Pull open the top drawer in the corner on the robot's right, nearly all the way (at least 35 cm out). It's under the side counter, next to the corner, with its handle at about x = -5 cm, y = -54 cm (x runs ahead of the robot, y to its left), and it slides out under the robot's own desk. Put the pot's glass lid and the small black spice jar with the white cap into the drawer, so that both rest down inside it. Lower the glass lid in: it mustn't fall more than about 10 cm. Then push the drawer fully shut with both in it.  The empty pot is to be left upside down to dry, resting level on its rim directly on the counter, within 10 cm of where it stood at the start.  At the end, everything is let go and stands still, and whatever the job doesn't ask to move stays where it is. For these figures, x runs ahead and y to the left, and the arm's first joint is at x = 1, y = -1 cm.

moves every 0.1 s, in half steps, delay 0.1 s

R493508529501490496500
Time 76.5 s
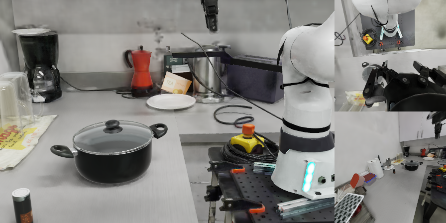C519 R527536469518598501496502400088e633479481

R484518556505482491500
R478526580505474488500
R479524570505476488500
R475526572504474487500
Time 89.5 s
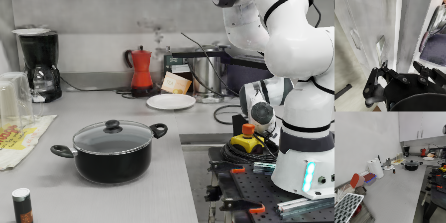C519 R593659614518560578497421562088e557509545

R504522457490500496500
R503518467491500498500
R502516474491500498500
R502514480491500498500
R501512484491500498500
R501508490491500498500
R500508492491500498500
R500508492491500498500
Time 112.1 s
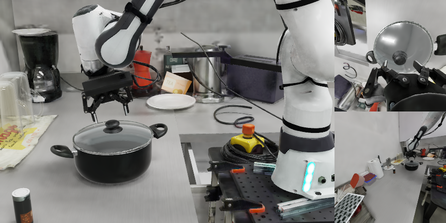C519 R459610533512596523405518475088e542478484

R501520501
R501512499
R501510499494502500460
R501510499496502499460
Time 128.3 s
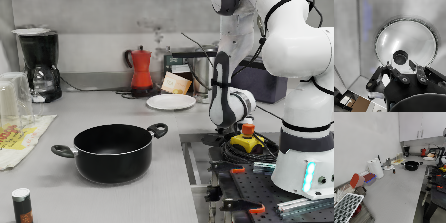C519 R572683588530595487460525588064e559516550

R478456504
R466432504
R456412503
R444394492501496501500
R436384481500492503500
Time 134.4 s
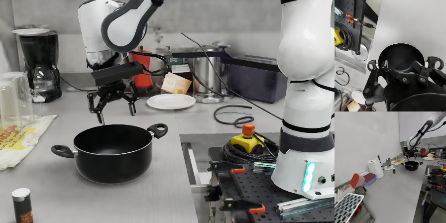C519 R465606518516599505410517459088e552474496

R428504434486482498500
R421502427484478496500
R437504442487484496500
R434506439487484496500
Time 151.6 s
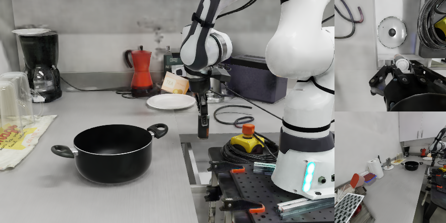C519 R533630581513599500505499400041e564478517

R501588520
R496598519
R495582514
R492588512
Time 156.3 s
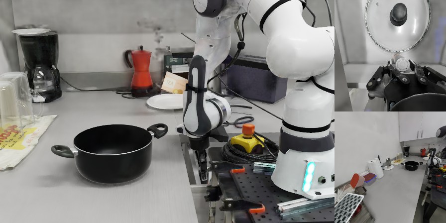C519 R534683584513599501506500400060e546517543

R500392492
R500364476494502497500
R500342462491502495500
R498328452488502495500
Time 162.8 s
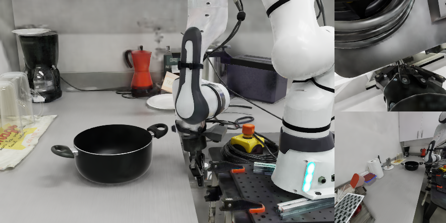C519 R527662528517597481473486405000e543492522

R487514635509482508500
R489514604509486505500
R488516601512486505500
R490516602514484502500
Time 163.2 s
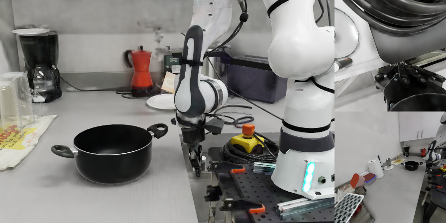C519 R526662544514598483479486403000e547494527

R492516588513484501500
R493514599517484502500
R492514612519482504500
R491514601517484502500
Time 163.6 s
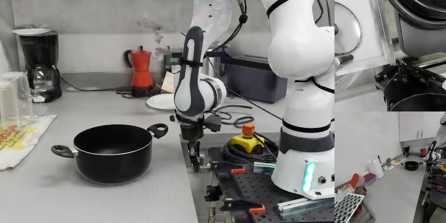C519 R526663553514598488486490402000e547495529

R495514612524490503500
R501514620531494504500
R503514603528496502500
R507514607531498502500
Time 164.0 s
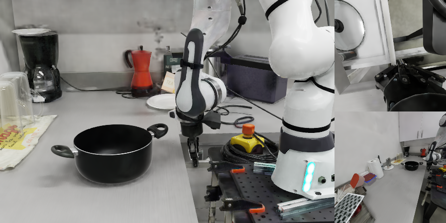C519 R526663564512599497490498401000e546497530

R507512613533500503500
R504510596530500503500
R504510605533502503500
R505508613534502504500
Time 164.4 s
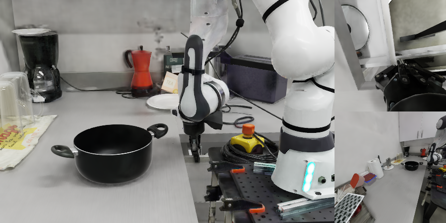C519 R527664575511599509490510401000e541500529

R502506598530500503500
R504506602528500502500
R504506599528502502500
R502504595527502503500
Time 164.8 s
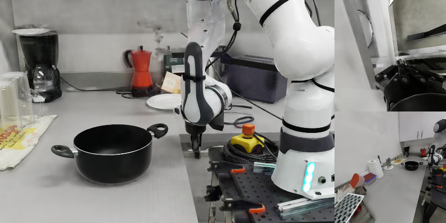C519 R528665586509598520489521403000e537504529

R502504581524502503500
R500504574521502503500
R498502567520500502500
R497500560518500501500
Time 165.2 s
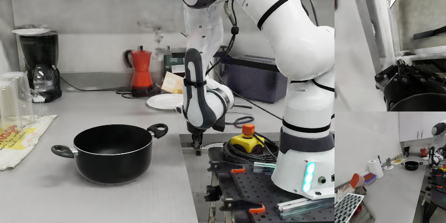C519 R530665593508596527488528405000e534508529

R495500555517500502500
R495500553517502502500
R495500553517502502500
R497498554516500501500
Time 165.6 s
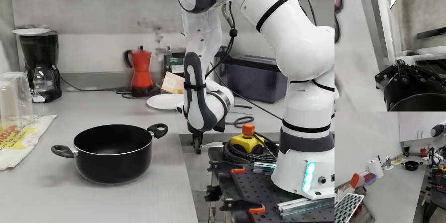C519 R530665597508595531487532406000e532511529

R496498551516500501500
R496498545513500501500
R496496540511500502500
R494496536510500501500
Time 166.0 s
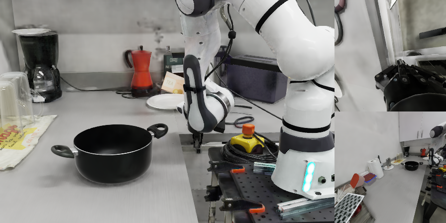C519 R530666600508594534487535407000e531513529

R494496533510500501500
R493496531510500501500
R494496530509500502500
R494496524507500501500
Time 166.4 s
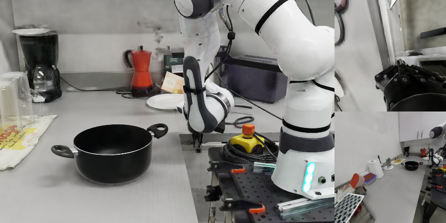C519 R530666601508593536487536408000e530514529

R495496514
R496496507
R497498497
R497500492
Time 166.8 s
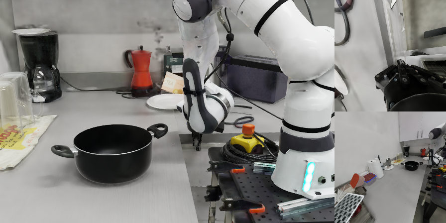C519 R530665605508592539487539409000e529515528

R498500490
R500502489
R501502490
R501502490
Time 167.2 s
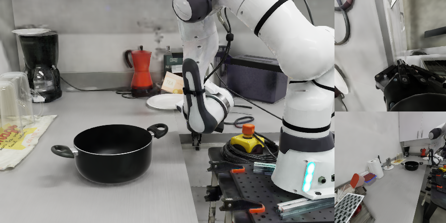C519 R529665605508592539487540409000e529515529

R502502491
R502502491
R502502491
R503504467485506502500
R503506443473512505500
R503508426463516507500
R503498423458518510500
R503510440465516508540
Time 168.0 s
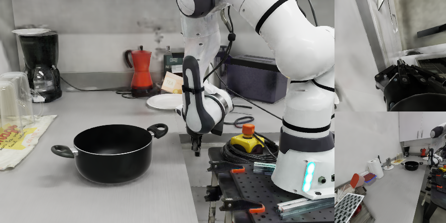C519 R529669597509596528481529406000e533513532

R504526457472514510540
R505548472483510506540
R502570480487508505540
R498584490492506503540
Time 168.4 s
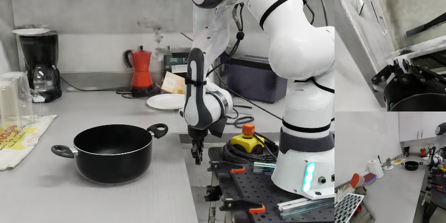C519 R530673590506599514471516406028e542512538

R494596497493508505540
R493602502493510505540
R492604506495510506536
R492576509497508506526
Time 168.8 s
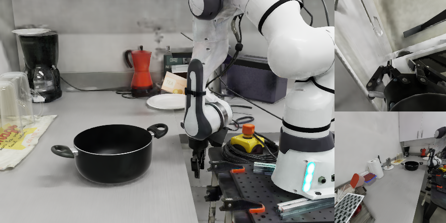C519 R531684587507599510468512406066e542520542

R492550517500506506517
R493526526502504504507
R493512529
R493506529
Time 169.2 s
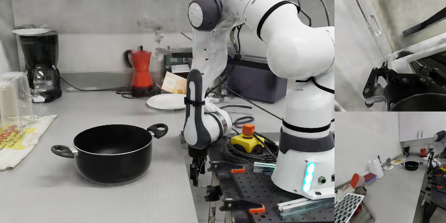C519 R530692588506599509466511407088e542527545

R498506528
R501508528
R503510530
R503510532
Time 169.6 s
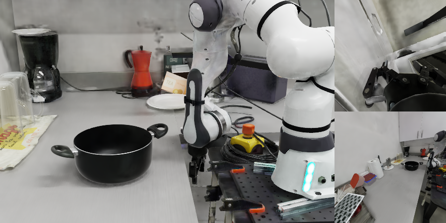C519 R530691591506599510465512407088e543528546

R503510541
R503508549
R505508545
R505508545
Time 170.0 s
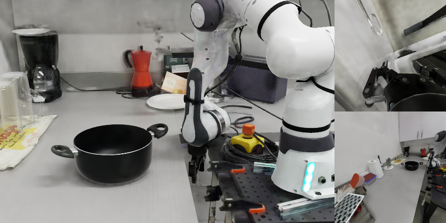C519 R530691593506599509464511408088e544528546

R507508542
R507508542
R507508542
R507506542
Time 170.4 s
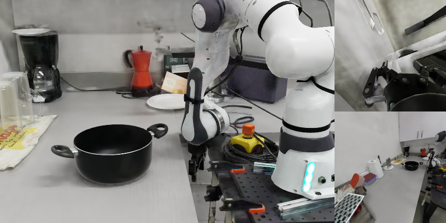C519 R530692597506599509463511408088e545529547

R507506539
R507506534
R505506527
R507506522
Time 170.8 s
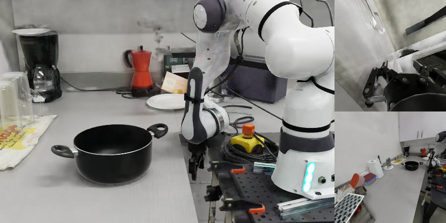C519 R530692599506599510463511408088e546529548

R506506520
R505506518
R504504520
R501502520
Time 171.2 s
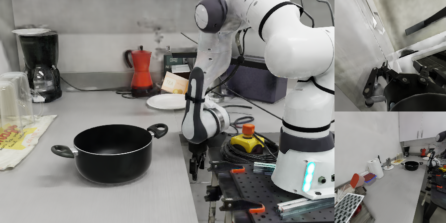C519 R531692599505600508464510407087e548530549

R499500521
R499498521
R498496520
R498496520
R498496520
R499496521
R497492500
R498488482
R497484459
R496480436
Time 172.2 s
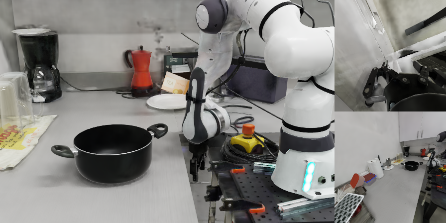C519 R531693599505600508464509407087e548530549

R498478422
R502474415
R505470423
R507468436
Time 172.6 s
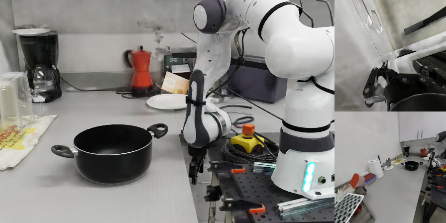C519 R529693593503600509467509406088e546529548

R511422450501504496500
R512376457503502494500
R513336460501500493500
R512358457501502493500
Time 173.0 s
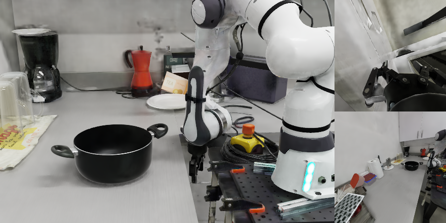C519 R529687591504599510468511406088e545524545

R516352447497500492500
R520348443497498492500
R522336441498496490500
R520370443497498492500
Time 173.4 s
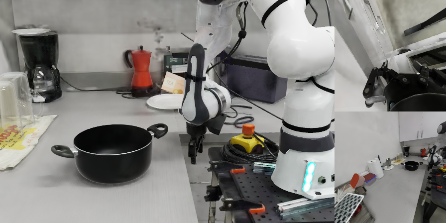C519 R528668591505599512469513406088e546507538

R515364440497496492500
R510360436497494492500
R497348435497492492500
R484336428497490492500
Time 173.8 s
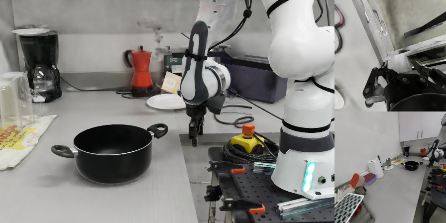C519 R528650591509599512472514405088e550492528

R487376431497492494500
R479380426497490494500
R471382422495488493500
R456380415494484492500
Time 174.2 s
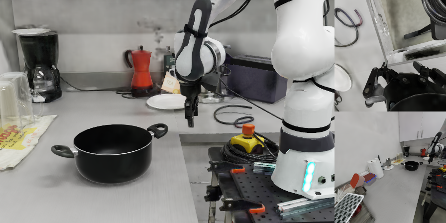C519 R523630588511599513479515403088e557480516

R440374409494482492500
R433396405495482493500
R430420408495484493500
R433444411497484492500
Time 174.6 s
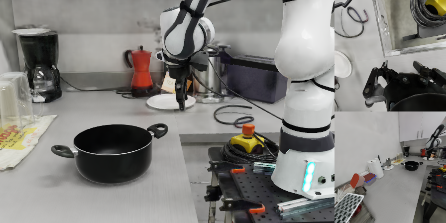C519 R513613580514598513490514402088e562473505

R455470428495490493500
R452486428497492492500
R448496427497492492500
R434498418497490492500
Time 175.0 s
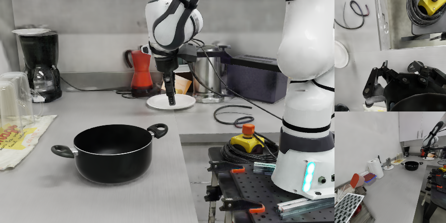C519 R504607573516598513499513401088e563471501

R448502430498494493500
R443508429498492493500
R441512429498492493500
R432516423497490492500
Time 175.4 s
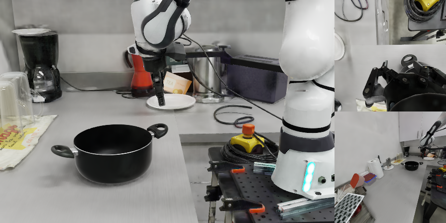C519 R495605566517598513506512401088e561472499

R448516433498494493500
R443516431498494490500
R442516430498492490500
R432514423498490490500
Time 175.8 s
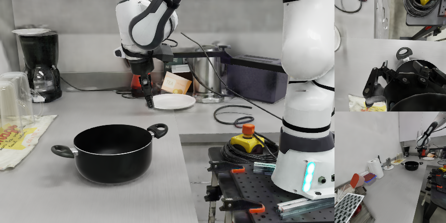C519 R486606559519597514512511401088e557473499

R446514434498492493500
R445514433500492492500
R443514431500492492500
R433514425498490490500
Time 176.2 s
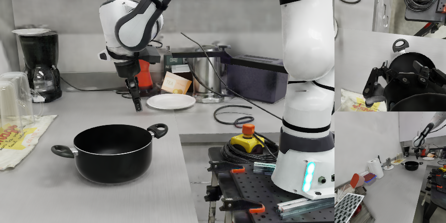C519 R476606552521597514520510402088e552475499

R446514434500494492500
R443516431500494492500
R442516430500492492500
R433516425498490490500
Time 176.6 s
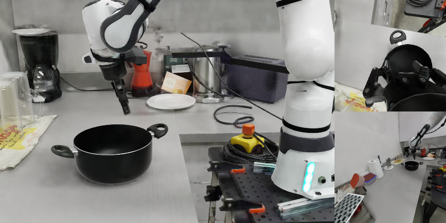C519 R467606545522596515526509404088e546478498

R448514436500492492500
R445514433500492492500
R442516430501490490500
R432514423500488489500
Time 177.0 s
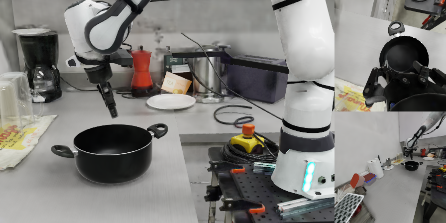C519 R458607538524596515532507405088e541481498

R446514434500490492500
R443516431500490492500
R441516432501488490500
R433514425500486489500
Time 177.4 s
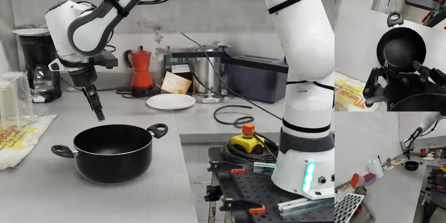C519 R448607531526595516537506407088e535486497

R446514434500488492500
R443516431500488492500
R439516430501486490500
R433514428500484489500
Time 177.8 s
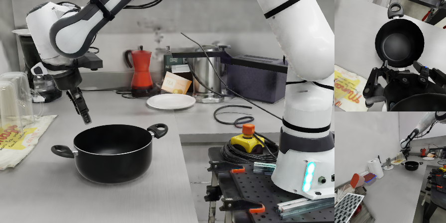C519 R439607525527595517543504410088e529491496

R443516431500488492500
R448516436500488492500
R455516442501490493500
R461514445501490493500
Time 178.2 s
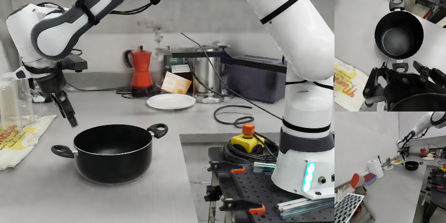C519 R431608519529594518549502413088e523498494

R467514448501492493500
R473512450501492493500
R477512451501492493500
R480512454501494496500
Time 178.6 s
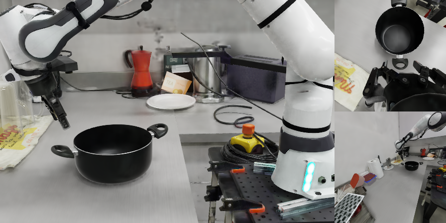C519 R426608516530594519552501414088e519503493

R483512454501494496500
R485510454501494496500
R485510454503494494500
R491510456503494494500
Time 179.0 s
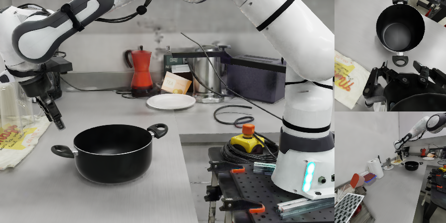C519 R423608514530593519553500415088e517506492

R494510459501496496500
R498510460
R501510463
R504510463
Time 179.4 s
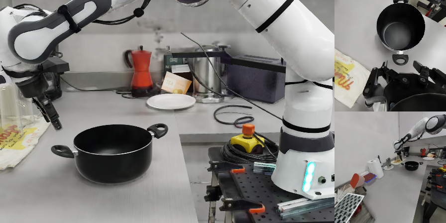C519 R421608514530593519554500416088e515508492

R504508463
R504508466
R503506476
R502502489
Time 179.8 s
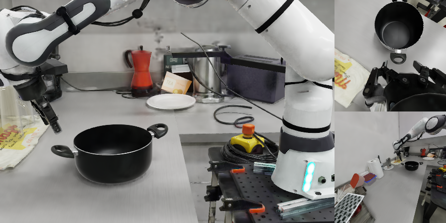C519 R422609509531593520556499417088e515508491

hold
R502500507
R503500508
R503500506
